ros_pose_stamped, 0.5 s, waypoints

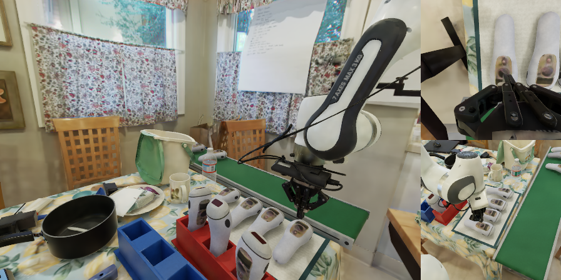R 413 -74 108, -2 1 -100, 93 -37 -3, 0. Camera 456 521 471, 39 -88 -27, -91 -41 4
pose: {position: {x: 0.4127, y: -0.0740, z: 0.1077}, orientation: {x: -0.828, y: -0.561, z: 0.006, w: 0.012}}
gripper: {position: 0.0000}

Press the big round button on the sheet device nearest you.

pose: {position: {x: 0.4054, y: -0.0754, z: 0.1050}, orientation: {x: -0.826, y: -0.563, z: 0.002, w: 0.002}}
